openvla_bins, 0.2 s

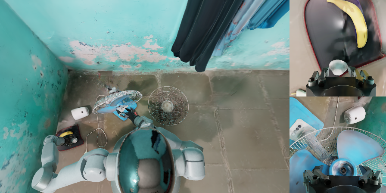R -191 103 1155, -71 -37 60, -67 9 -74, 90. L -659 408 1328, 9 25 96, -5 -96 26, 47. Camera 1450, 0 -34 -94

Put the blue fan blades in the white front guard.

128 128 128 128 128 128 238 128 128 128 128 128 128 110
